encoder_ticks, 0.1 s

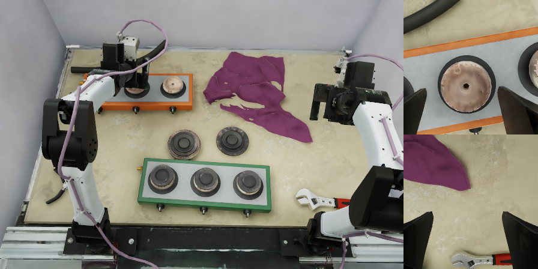R joints -8 82 68 -43 0 0, 337 -355 163, 54 -8 -84, -15 -99 0, 87. L joints -4 113 81 -8 4 3, 524 258 105, 75 -12 -64, -16 -99 0, 87. Camera -175 32 962, 49 -1 -87, 1 -100 1
1957,2979,2819,1564,2049,2051,87,2004,3331,2965,1962,2093,2086,87

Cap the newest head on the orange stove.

1957,2979,2819,1564,2049,2051,88,1999,3206,2894,2021,2154,2110,88
